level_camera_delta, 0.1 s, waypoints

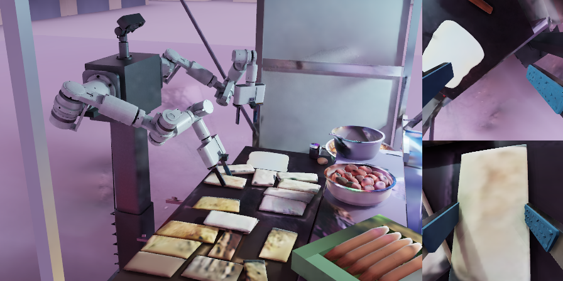R 65 829 1800, 45 88 -13, -35 3 -94, 76. L 174 689 2174, -7 100 2, -87 -5 -48, 94. Camera 847, 0 34 94, 100 0 0

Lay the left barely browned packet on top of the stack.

R500480500500501500492 L500500499500500500500
